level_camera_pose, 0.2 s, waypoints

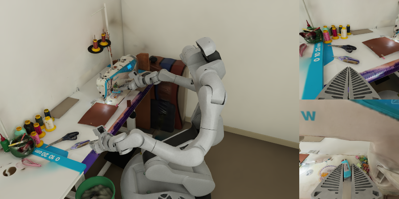R -242 1012 1641, -84 45 29, 32 0 95, 23. L -329 962 968, -62 56 55, 67 0 74, 0. Base. Camera 1057, 0 56 83, 100 0 0
R440753660416545529532500595023 L418740492438556555567500574000 B500500500

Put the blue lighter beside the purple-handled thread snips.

R440753660414545522525500597038
